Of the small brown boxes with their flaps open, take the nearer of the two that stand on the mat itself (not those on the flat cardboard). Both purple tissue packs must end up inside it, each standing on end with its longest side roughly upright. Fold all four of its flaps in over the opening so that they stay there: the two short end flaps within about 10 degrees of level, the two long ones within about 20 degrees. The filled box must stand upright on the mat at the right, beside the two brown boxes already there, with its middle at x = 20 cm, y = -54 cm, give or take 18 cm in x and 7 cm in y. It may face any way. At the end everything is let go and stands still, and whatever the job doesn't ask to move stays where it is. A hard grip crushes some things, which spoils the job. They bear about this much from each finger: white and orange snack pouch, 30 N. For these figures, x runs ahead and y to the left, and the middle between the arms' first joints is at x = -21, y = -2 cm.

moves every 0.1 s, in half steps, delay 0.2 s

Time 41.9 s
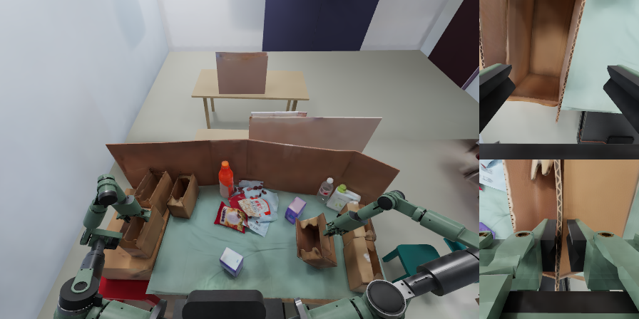C548 R605758363462592505592538490010e686654304 L379746372500600501600500504077e344723344

R525506496
R525504496
R527504497
R527506497
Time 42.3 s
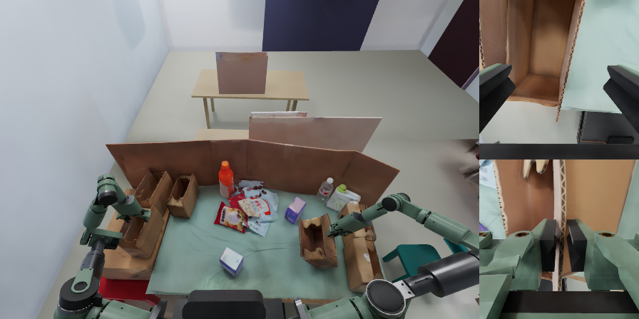C548 R611759362462592505592538491010e686654301 L379746372500600501600500504077e344723344

R525506496
R524506498
R525508496
R525508496
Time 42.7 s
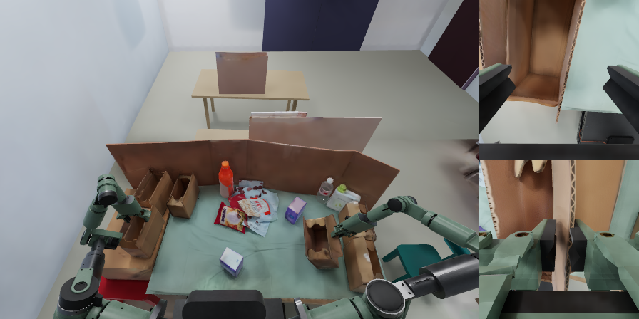C548 R616760362462592504592538491010e687653298 L379746372500600501600500504077e344723344

R527508497
R523508497
R523510497
R523512497
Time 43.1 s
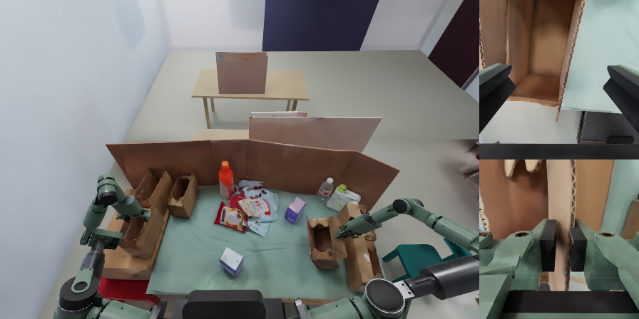C548 R621762361462592504592538491010e687652295 L379746372500600501600500504077e344723344

R525512496
R525512496
R515508497
R515510497
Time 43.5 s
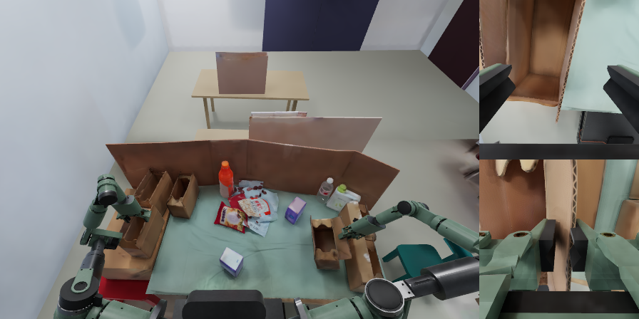C548 R626764361461592505592539490011e687651294 L379746372500600501600500504077e344723344

R520514497
R523516497
R523516497
R513510498
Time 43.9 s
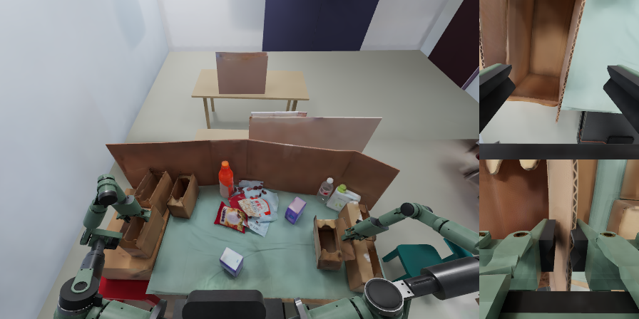C548 R631767360462592505592539491011e687651293 L379746372500600501600500504077e344723344

R508492498498500495526
R510478499497500489526
R512474500499500486519
R512474500501500487505
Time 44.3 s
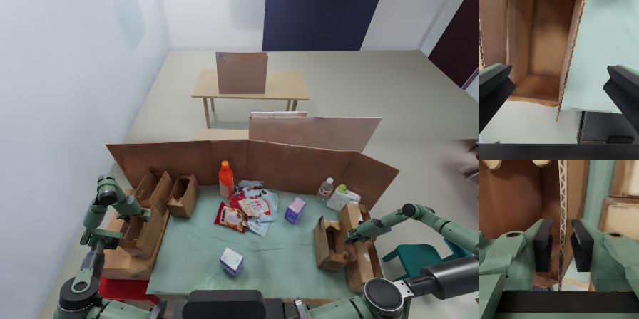C548 R634766359465594503593535489033e687651293 L379746372500600501600500504077e344723344

R509484500499498493500
R502484501498500483505
R496476500497500469505
R499484502498496478500
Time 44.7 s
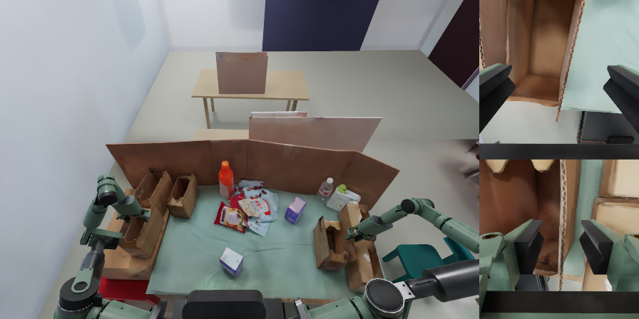C548 R636763359474596503596526489036e688651293 L379746372500600501600500504077e344723344

R497484501498498478506
R496478500497500469506
R495484504497496480505
R498496503
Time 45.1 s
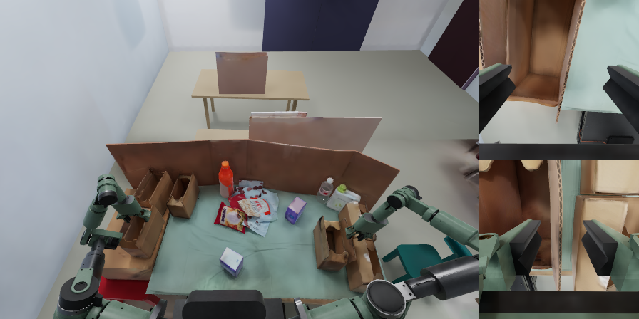C548 R635758359497600500599503487042e687653300 L379746372500600501600500504077e344723344

hold
hold
hold
R489502503
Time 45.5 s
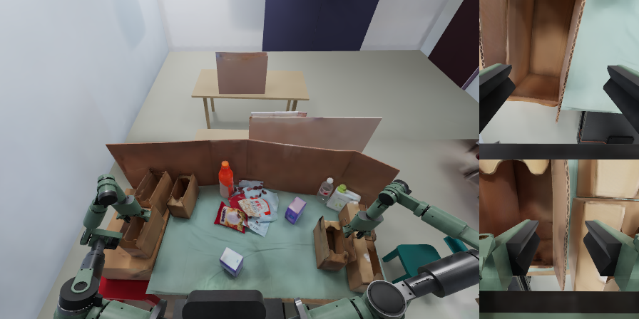C548 R634757360499600500599501489043e685654305 L379746372500600501600500504077e344723344

R476502505
R472502505
R474504506
R473504508
R474502506
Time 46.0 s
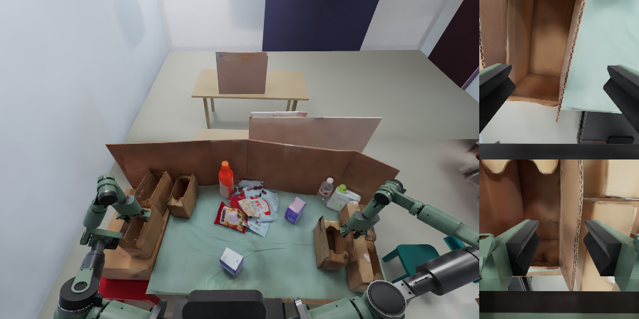C548 R630758360499600500599501489043e684655309 L379746372500600501600500504077e344723344

R476508502
R477516503
R477518503
R478518502
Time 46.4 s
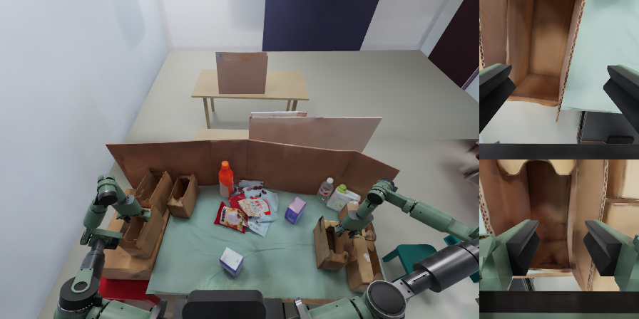C548 R624759362499600500599501489043e682657314 L379746372500600501600500504077e344723344

R478516502
R477516503
R483512502
R484510496497500501524
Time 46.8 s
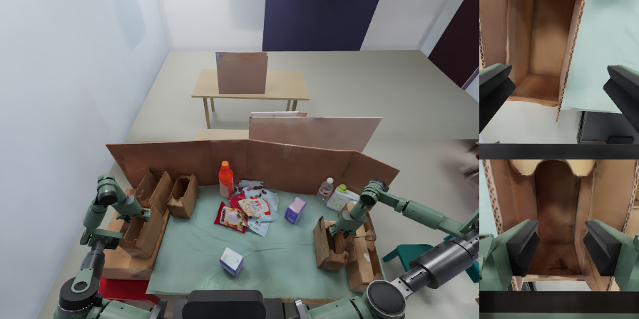C548 R620762363499600500599501489043e681658318 L379746372500600501600500504077e344723344

R479510493496500500524
R474510492496500500518e484496528
R473510491495500502505e482496527
R475508491495500502500
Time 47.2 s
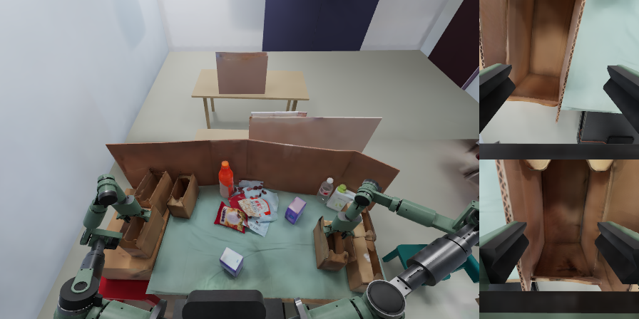C548 R616765361499600498599501489064e679660322 L379746372500600501600500504077e344723344

R474508492495500502500
R479508493496498500500
R497508489493498501490
R514508483488500500490
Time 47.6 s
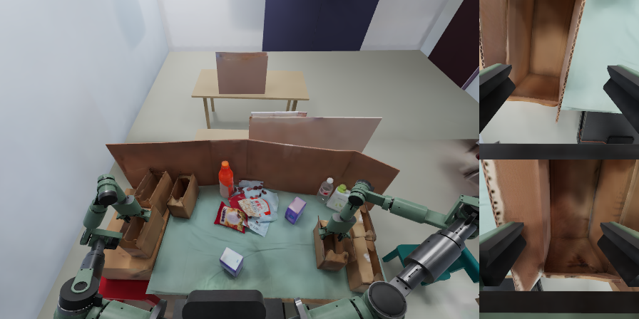C548 R611767360498600494599501489066e676660327 L379746372500600501600500504077e344723344

R521508480488502500492
R511504488493500501500
R511504488493500501490
R517506482489500503490
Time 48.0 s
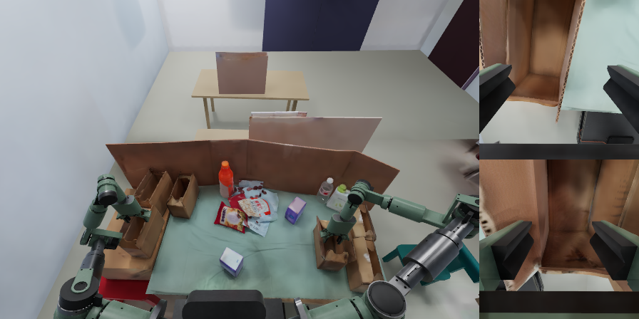C548 R613768356498599487599501489055e676661327 L379746372500600501600500504077e344723344

R519508479487502502493
R511506488491502500500
R503504486
R500504475
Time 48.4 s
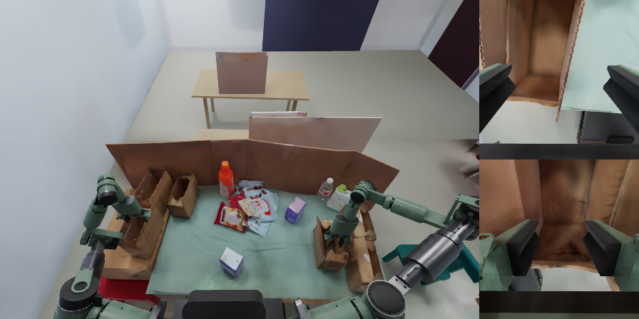C548 R616769353497598480599501489043e677661326 L379746372500600501600500504077e344723344

R500506472
R502506476
R501496478
R498488478
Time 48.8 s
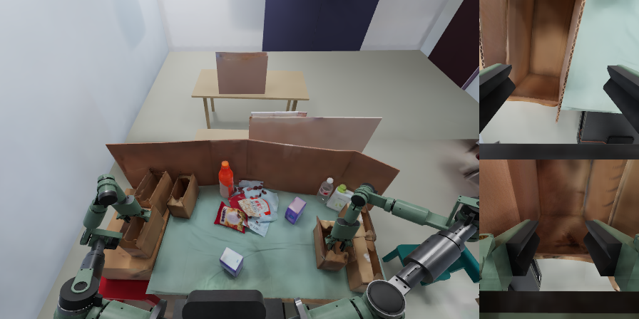C548 R616770348497598479599501489043e678661325 L379746372500600501600500504077e344723344

R497486477
R497486480
R499492481
R499496481
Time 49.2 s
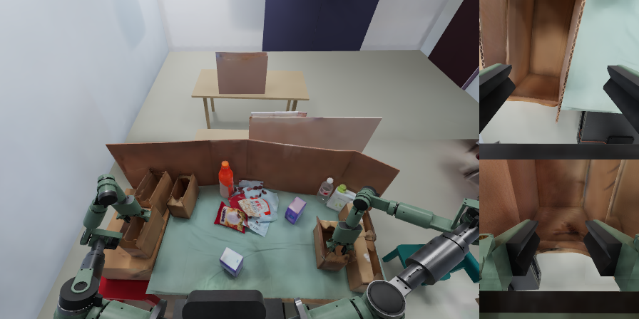C548 R616768343497598479599501489043e679659322 L379746372500600501600500504077e344723344

R498496483e502486492
R498496483e501484494
R498498483
R498498487
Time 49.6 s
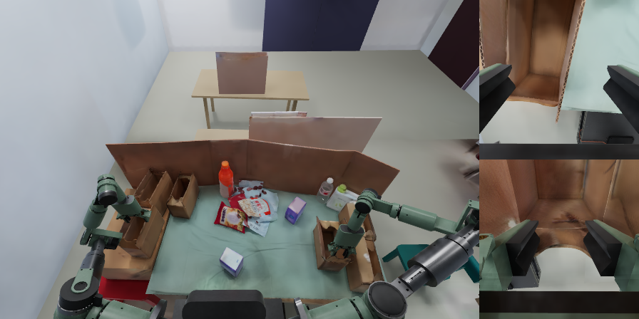C548 R616767339497598479599501489043e680658320 L379746372500600501600500504077e344723344

R498498487
R499498490
R499498490
R499498490
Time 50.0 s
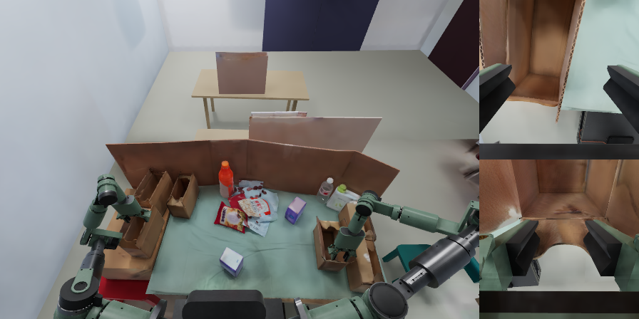C548 R615767336497598479599501489043e680657319 L379746372500600501600500504077e344723344

R499500493
R499500493
R499498493
R500498496
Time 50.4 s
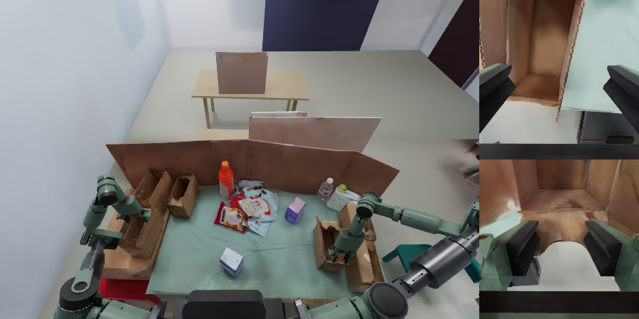C548 R615767335497598479599501489043e680657318 L379746372500600501600500504077e344723344

R500500496
Re498488499
R501490503e497484498
R501482507
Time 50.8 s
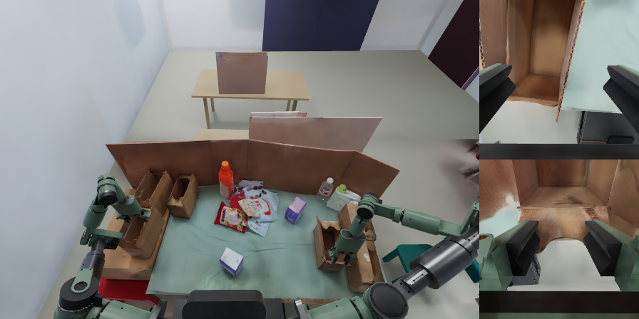C548 R615767333497598479599500489043e680656318 L379746372500600501600500504077e344723344

R499488506
R499496502
hold
hold
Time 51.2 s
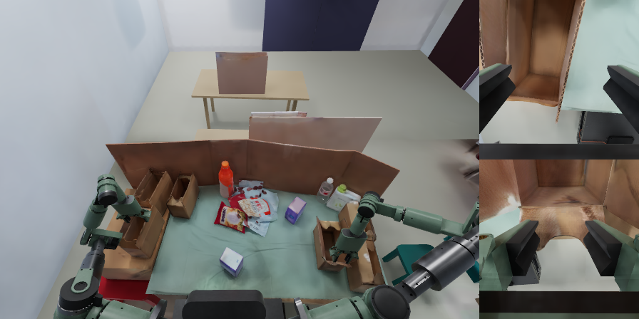C548 R615764334497598479599501489043e680654317 L379746372500600501600500504077e344723344

hold
R504506518507500499500e501502498
R513520567525500496500e504508498
R519528617541500493500e503514499
R521524641550500494500e503514499
R516510629546500496500e505512496
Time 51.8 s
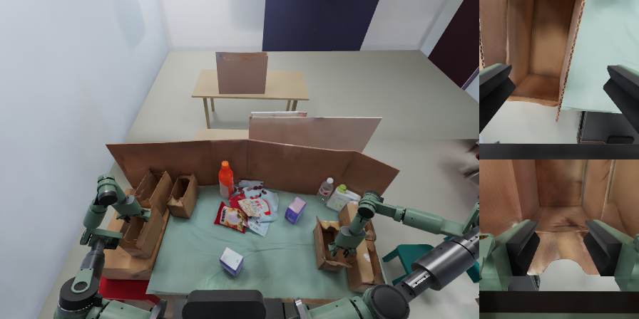C548 R617767348500600496599500489043e681656317 L379746372500600501600500504077e344723344

R512500585529498498500e504510498
R504500530510498499500e500504500
R502502505
hold
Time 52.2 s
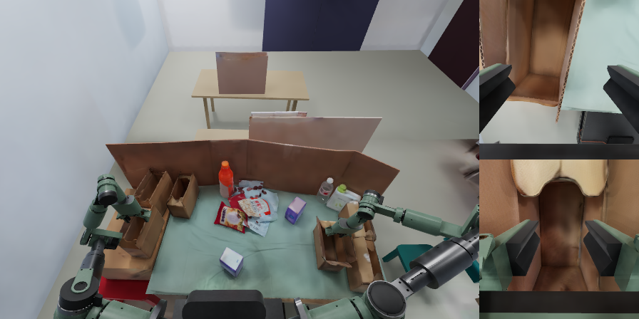C548 R619768367501598519599501490043e681658317 L379746372500600501600500504077e344723344

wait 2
R501512503
R500522504
R499526506
R501528507
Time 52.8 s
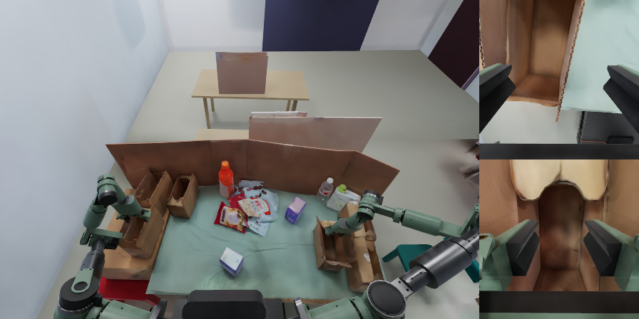C548 R619770368501598519599501490043e681658317 L379746372500600501600500504077e344723344

R501528507500498500500
R501526507
R499526506
R500518504
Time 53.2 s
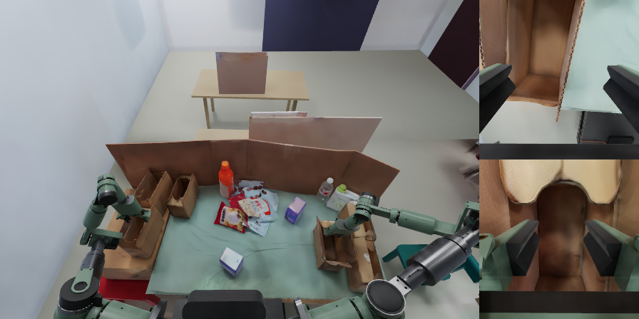C548 R619776369501598519600501490043e680660320 L379746372500600501600500504077e344723344

R500512512
R503512520e491494516
R502512522e488494516
R501496514
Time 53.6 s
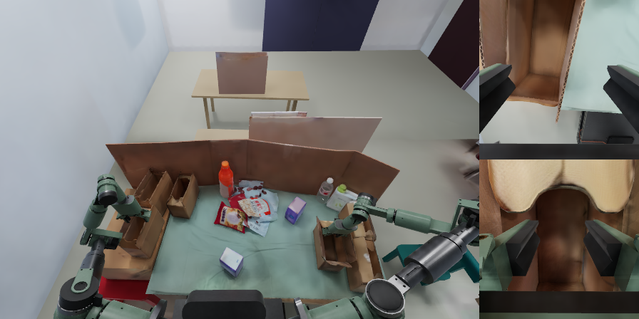C548 R620780372501598519599501490043e679661323 L379746372500600501600500504077e344723344

R500478509
R501472507
R501476507
R501478510
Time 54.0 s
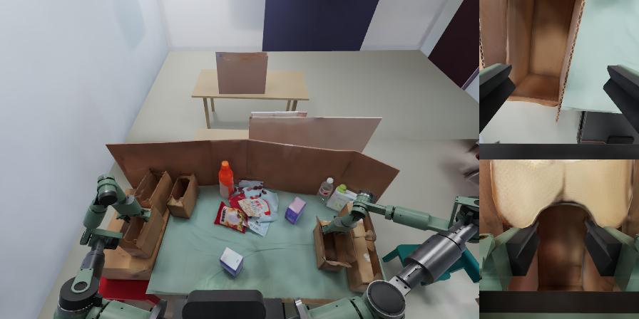C548 R619777374501598519600501491043e678660324 L379746372500600501600500504077e344723344

R502476513
R501476514
R502480517
R503482520
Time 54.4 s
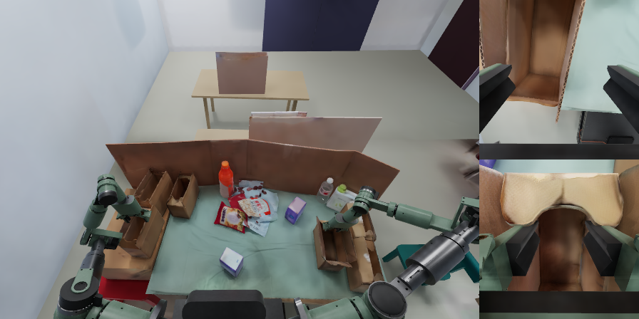C548 R620773376501598519600501491043e678659323 L379746372500600501600500504077e344723344

R502482522
R501486519
R502492522
R501496526
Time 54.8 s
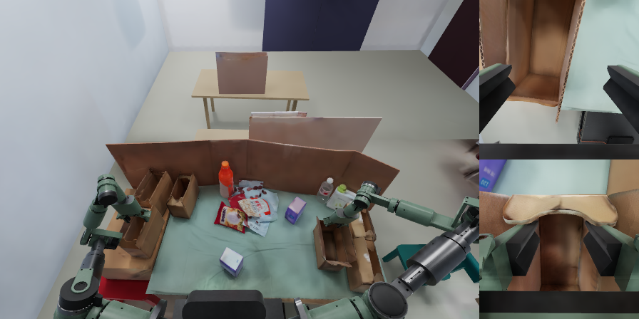C548 R620769381501598519600501490043e678658323 L379746372500600501600500504077e344723344

R501498526
R501498526
R502496524
R502496522
